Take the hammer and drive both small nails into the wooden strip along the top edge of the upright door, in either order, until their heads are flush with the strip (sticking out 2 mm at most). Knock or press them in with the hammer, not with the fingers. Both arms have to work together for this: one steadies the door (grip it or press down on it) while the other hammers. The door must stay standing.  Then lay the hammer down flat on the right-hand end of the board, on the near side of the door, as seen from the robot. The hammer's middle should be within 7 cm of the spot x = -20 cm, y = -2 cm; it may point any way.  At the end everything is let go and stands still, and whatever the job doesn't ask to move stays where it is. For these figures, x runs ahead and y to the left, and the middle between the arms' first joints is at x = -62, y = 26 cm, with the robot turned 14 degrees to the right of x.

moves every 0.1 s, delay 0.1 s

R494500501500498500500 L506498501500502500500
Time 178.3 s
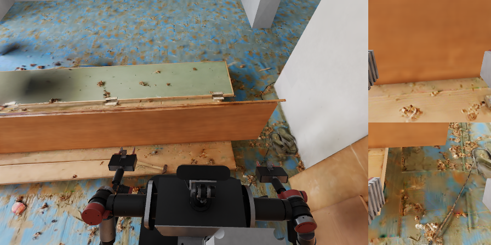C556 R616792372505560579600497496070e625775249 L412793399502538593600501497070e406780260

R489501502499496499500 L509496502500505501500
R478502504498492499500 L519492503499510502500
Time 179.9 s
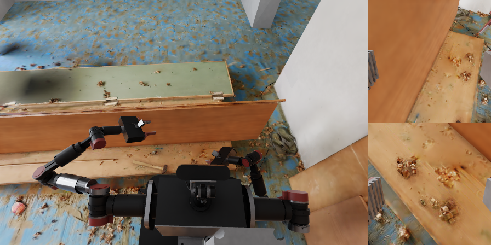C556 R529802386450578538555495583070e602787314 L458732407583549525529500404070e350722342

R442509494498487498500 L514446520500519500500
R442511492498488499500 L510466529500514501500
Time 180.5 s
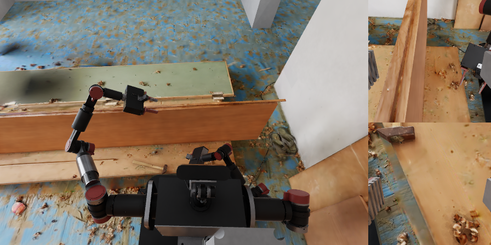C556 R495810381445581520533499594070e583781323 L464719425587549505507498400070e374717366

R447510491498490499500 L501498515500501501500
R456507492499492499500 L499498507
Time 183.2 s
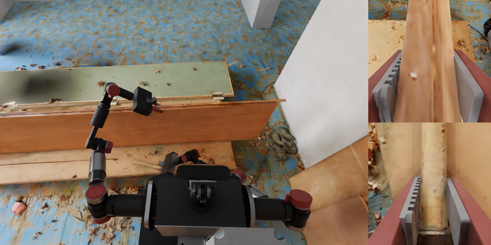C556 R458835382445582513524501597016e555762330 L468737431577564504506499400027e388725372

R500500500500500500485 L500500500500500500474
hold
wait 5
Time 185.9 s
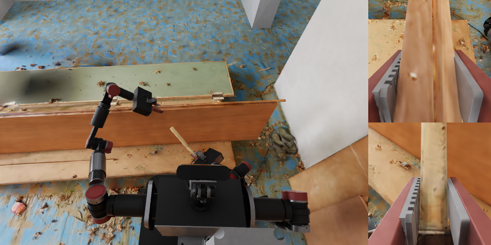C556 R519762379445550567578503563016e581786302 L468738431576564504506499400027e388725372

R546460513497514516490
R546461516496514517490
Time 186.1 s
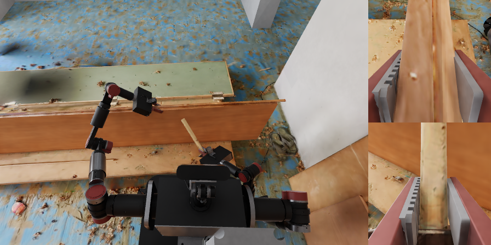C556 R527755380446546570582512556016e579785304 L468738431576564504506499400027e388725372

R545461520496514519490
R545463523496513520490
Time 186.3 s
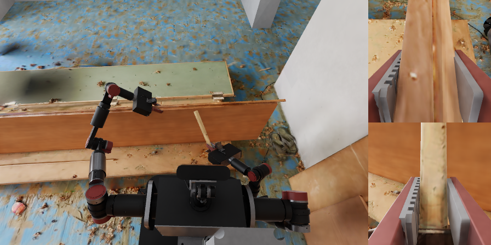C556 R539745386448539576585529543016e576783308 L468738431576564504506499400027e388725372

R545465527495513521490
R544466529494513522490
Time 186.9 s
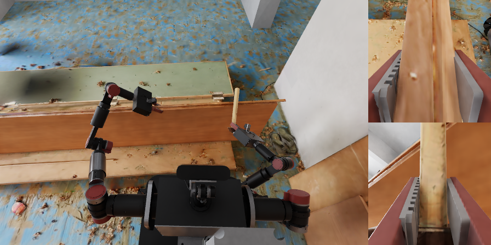C556 R567727405454523586567573516016e571771329 L468737431576564504506499400027e388725372

R542477540493510527490
R542480542493508528490
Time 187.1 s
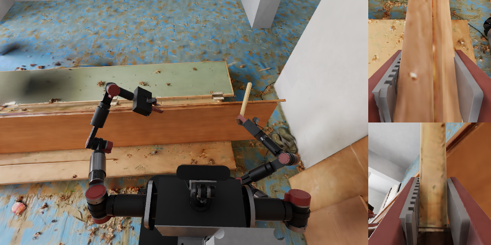C556 R577722413457518588551586507016e571766336 L468737431576564504506499400027e388725372

R541483541494508528490
R539486540494507527490
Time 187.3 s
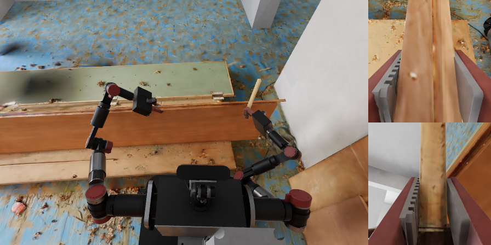C556 R586718422459513590531595501016e572761342 L468737431576564504506499400027e388725372

R532489534495505523490
R526492527496504519490
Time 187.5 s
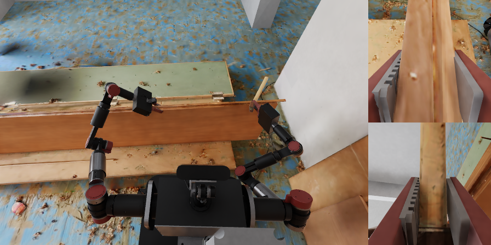C556 R593716429460508591512599496016e573757346 L468737431576564504506499400027e388725372

R518495518497503512490
R511496512498502507490e509501504
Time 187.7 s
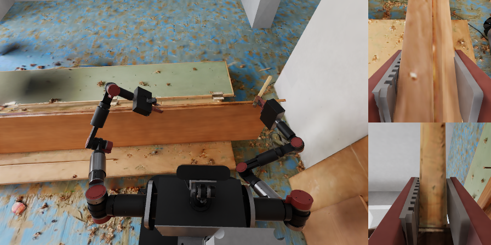C556 R598715434462507592502600494016e575756349 L468737431576564504506499400027e388725372

R505498506499501504490e507504501
hold
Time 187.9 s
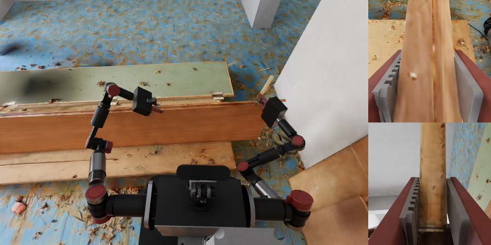C556 R599714435463506593498600493016e577756349 L468737431576564504506499400027e388725372

hold
hold
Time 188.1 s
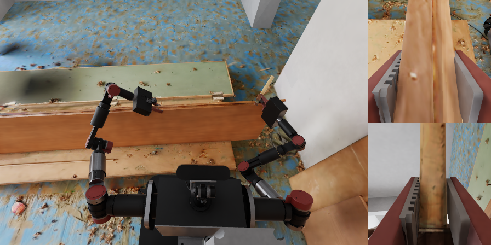C556 R599715435463506593498600493016e577756349 L468737431576564504506500400027e388725372

hold
R499502506
R498504512
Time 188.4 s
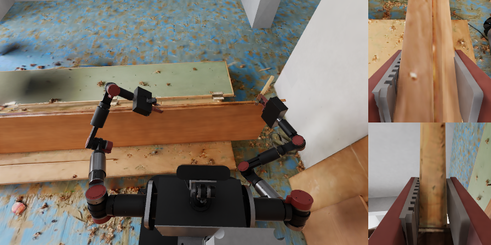C556 R600715437463506593498600493016e577756349 L468737431576564504506499400027e388725372

R496507519
R494508525
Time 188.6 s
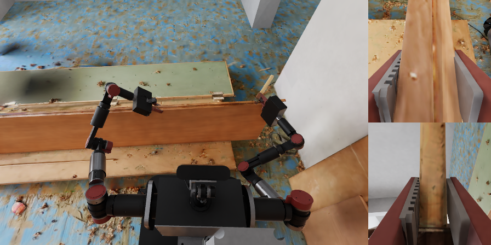C556 R599717442463506593498600493016e576756349 L468737431576564504506500400027e388725372

R495508523e505505498
R496509519e507507498
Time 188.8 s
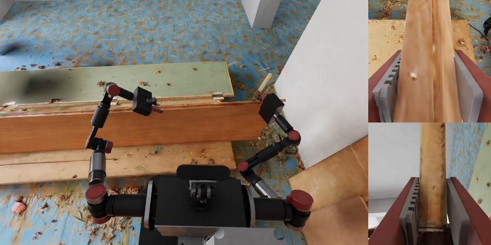C556 R597718447462506592498600493016e577757349 L468737431576564504506499400027e388725372

R499510510
R500510503
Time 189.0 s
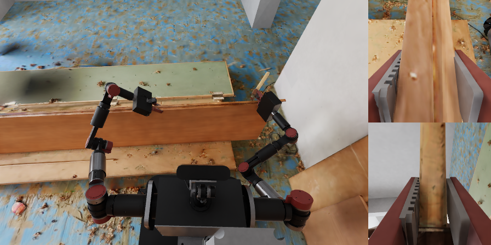C556 R597720448462506592498600493016e577757348 L468737431576564504506499400027e388725372

R500513500
R500514500
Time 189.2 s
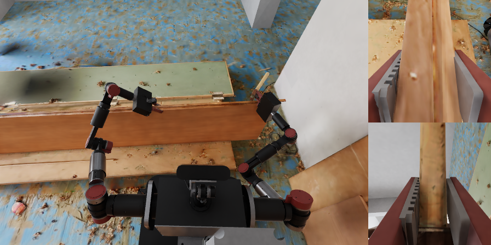C556 R597720448463504593497600495016e577758347 L468737431576564504506499400027e388725372

R501516501
R500518500
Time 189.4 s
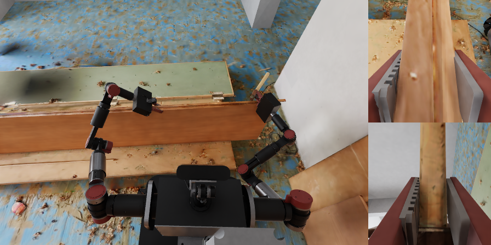C556 R597722448463503593496600496016e576760346 L468737431577564504506499400027e388725372

R500515500
R500512500
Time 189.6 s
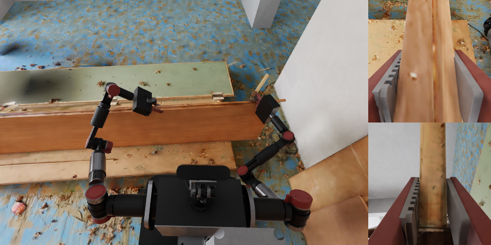C556 R597724448463502593496600496016e576761345 L468738431577564504506499400027e388725372

R500508500
R500506500
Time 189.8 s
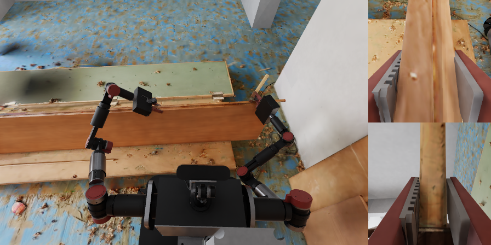C556 R597724448463502593495600496016e576761344 L468738431576564504506499400027e388725372

R500506501
R500506501
R500505500
R500506500
R500506500
R500506501
R500502501
R500497500499499498490
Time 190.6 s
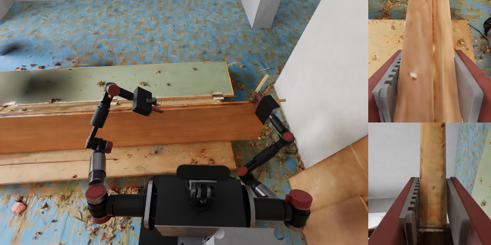C556 R597724448463502593496600496016e576761345 L468737431577564504506499400027e388725372

R495490498499498498490
R491484496500498499490
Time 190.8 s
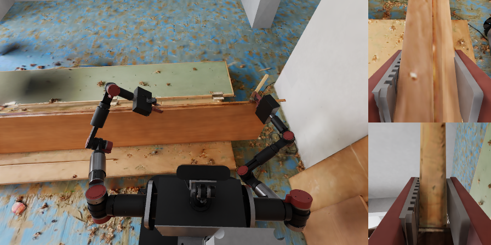C556 R597724448462505592497600494016e576760346 L468737431577564504506499400027e388725372

R480484492500498500490
R470486488
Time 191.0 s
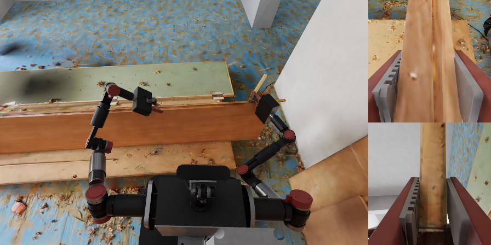C556 R592721446461506592498600493016e573759345 L468737431577564504506499400027e388725372

R461491484
R456494481
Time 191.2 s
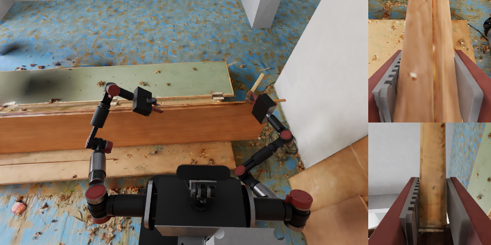C556 R585719443460506592499600493016e569759343 L468737431577564504506499400027e388725372

R458495482e478507476
R462495484e485509477
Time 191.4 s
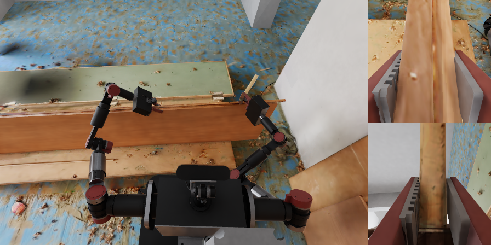C556 R574718440460506591498600493016e563760338 L468737431577564504506499400027e388725372

R474498489
R483499493
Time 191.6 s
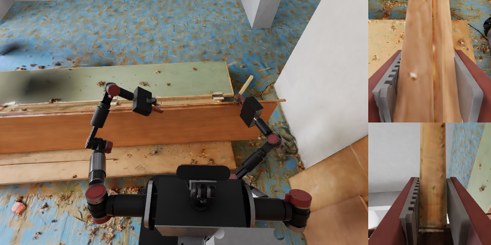C556 R568718437460506591499600493016e560761333 L468737431577564504506499400027e388725372

R492499497
R498500500e506505501
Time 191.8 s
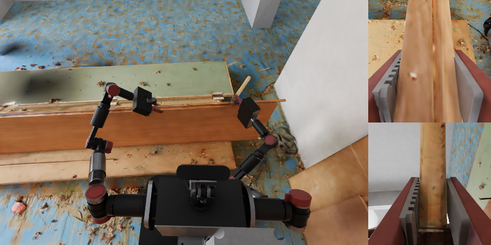C556 R566717436460506591498600493016e559761332 L468737431577564504506499400027e388725372

Re507505502
hold
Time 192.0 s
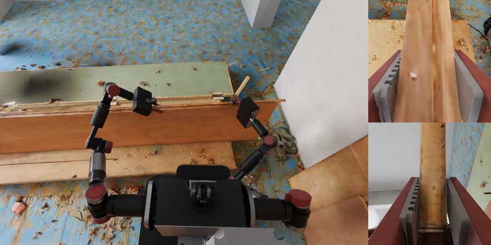C556 R567717437460506591498600493016e560762332 L468737431577564504506499400027e388725372

hold
hold
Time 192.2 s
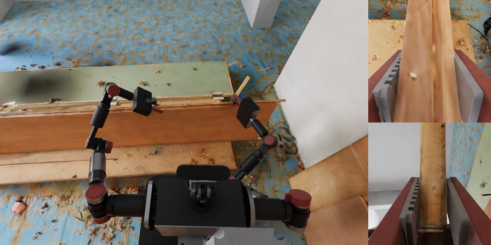C556 R567717437460506591498600493016e560762332 L468737431577564504506499400027e388725372

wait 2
R499500505
R498501510
R497502517
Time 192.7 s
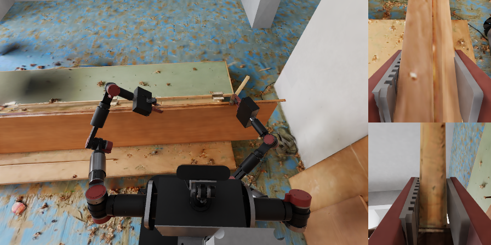C556 R566717439460506591498600493016e561761333 L468737431577564504506499400027e388725372

R496502523e514504510
R497504516e515507507
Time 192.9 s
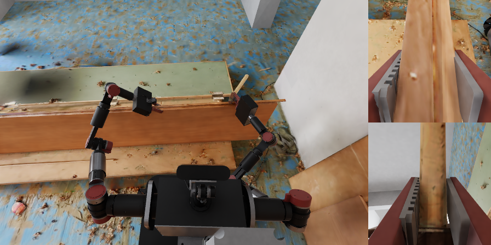C556 R565718444460506591498600493016e563762335 L468737431577564504506499400027e388725372

R500506508
R500509503
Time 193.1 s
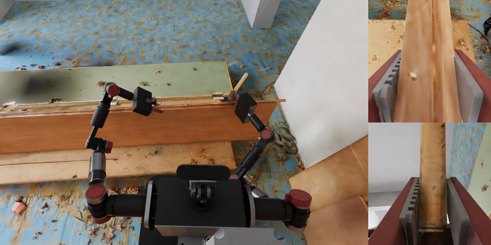C556 R566719446460506591498600493016e565763335 L468737431577564504506499400027e388725372

R500511501
R500513500
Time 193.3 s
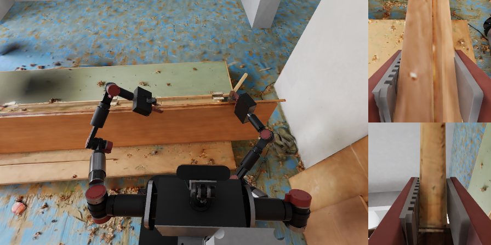C556 R565720446460505592497600494016e565764334 L468737431577564504506499400027e388725372

R500514500
R500515500e507510493
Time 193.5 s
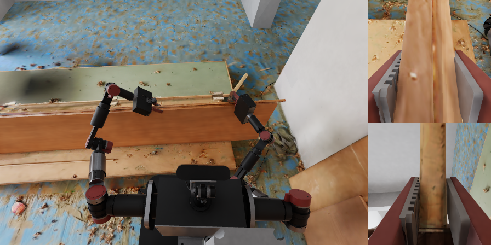C556 R566721446461502592495600496016e565765332 L468737431577564504506499400027e388725372

R499517500e508510493
R500515500
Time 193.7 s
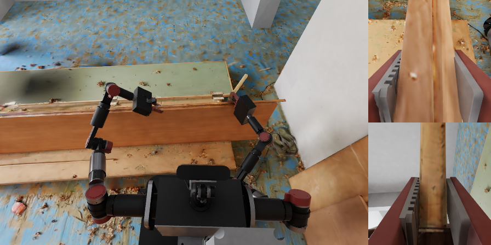C556 R566723446461502592495600496016e566767331 L468737431577564504506499400027e388725372

R500511500
R499507500
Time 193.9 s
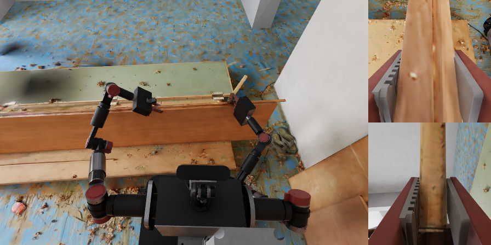C556 R566724446461502592495600496016e566768330 L468738431577564504506499400027e388725372

R499506500
R500506501
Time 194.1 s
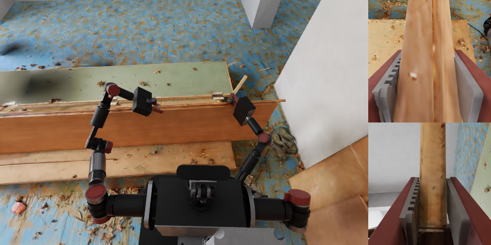C556 R566724446461501592495600496016e566768330 L468738431576564504506499400027e388725372

R500505501
R499505500
R500506500
R500506500
R499505500
R499500501
R500495501
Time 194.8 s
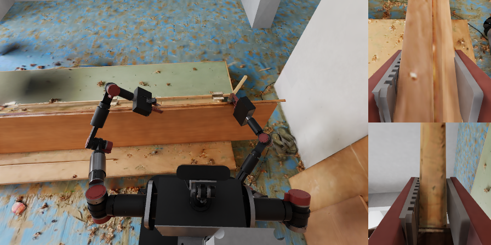C556 R565724446460502592495600495016e566768330 L468738430576564504506499400027e388725372

R501488493
R501480485
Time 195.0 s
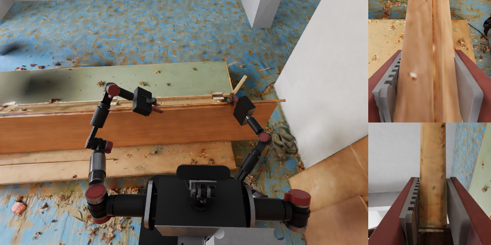C556 R566723444460506592498600493016e566767332 L468738431576564504506499400027e388725372

R503482472501499495490
R504486460502498492490
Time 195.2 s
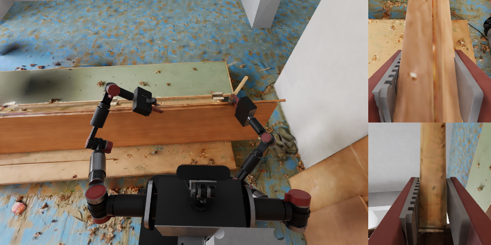C556 R566720439460506591501600494016e566767332 L468738431576564504506499400027e388725372

R505498449504498486490
R507509442505497480490
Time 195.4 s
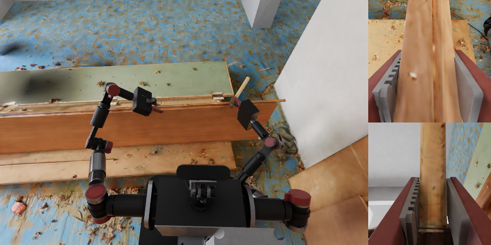C556 R567720424458509590515599497016e569770328 L468738431576564504506500400027e388725372

R507519442505496475490e530526483
R507523443506495472490e537527482
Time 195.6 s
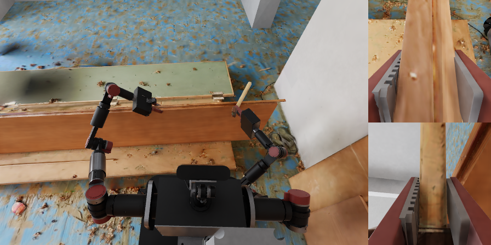C556 R568722415458512590529596501016e573774326 L468738431576564504506500400027e388725372

R507529445506493472490
R507532447506493472490
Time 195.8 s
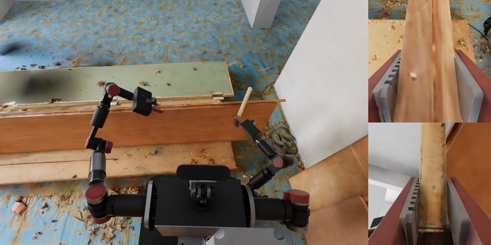C556 R568728402456518588550587507016e581780321 L468738431576564504506500400027e388725372

R507536450506492472490
R507540453506490471490
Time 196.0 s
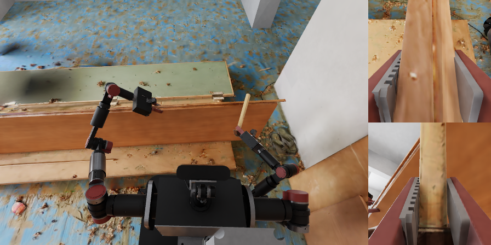C556 R569735391455524586567573514016e590785312 L468738431576564504506500400027e388725372

R506546461505489471490
R505550467504488471490
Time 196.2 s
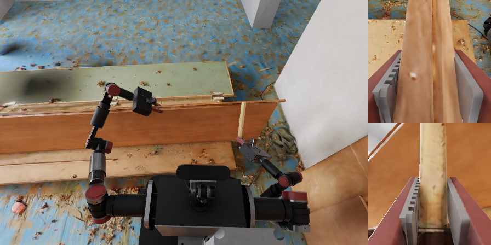C556 R570745382454531583580555523016e599788300 L468738431576564504506500400027e388725372

R505555476503487472490
R503558485502486474490
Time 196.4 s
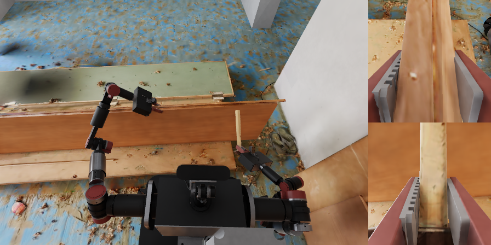C556 R571756377453539579587536534016e607789285 L468738431576564504506500400027e388725372

R502561494500486476490
R502563502499485477490e535492482
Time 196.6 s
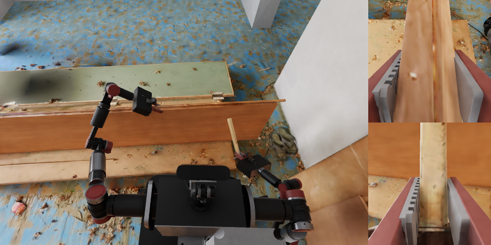C556 R571770375453548574588519544016e615787276 L468738431576564504506500400027e388725372

R501562510497486480490e530496503
R501561514496487482490
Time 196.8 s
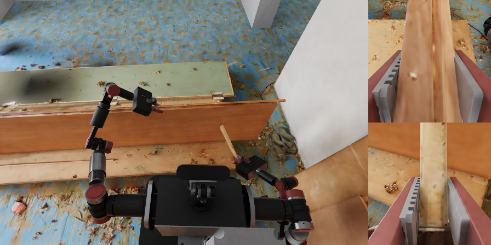C556 R572787377454560565583504555016e622786276 L468738431576564504506500400027e388725372

R500560517494487485490
R500561517491487486490
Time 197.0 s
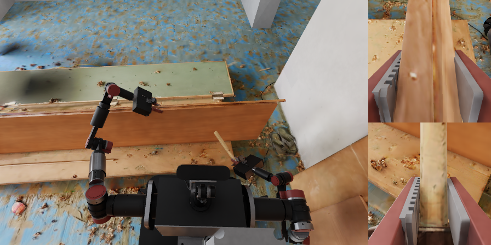C556 R571801381454569557577499564016e624787282 L468738431576564504506500400027e388725372

R500558517489489488490
R500554517488491489490
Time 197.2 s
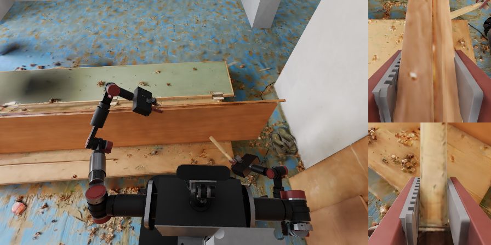C556 R572811383456575549573498569016e625787288 L468738431576564504506500400027e388725372

R500546516491493492490
R500540515493496495490
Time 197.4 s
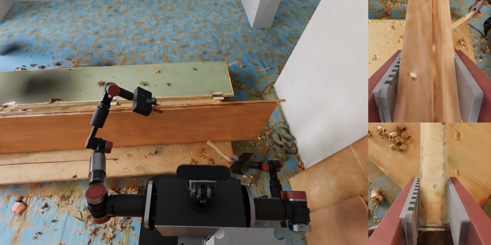C556 R573824387459583539568500573016e624787296 L468738431576564504506500400027e388725372

R499532511496498497490
R498523510
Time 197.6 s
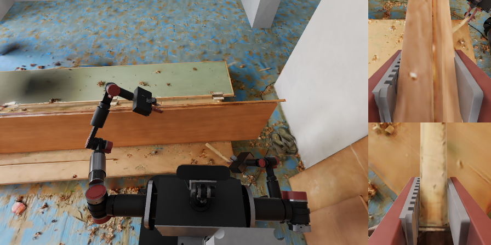C556 R572830390460584536567500574016e623788298 L468738431576564504506500400027e388725372

R499517506
R500512503
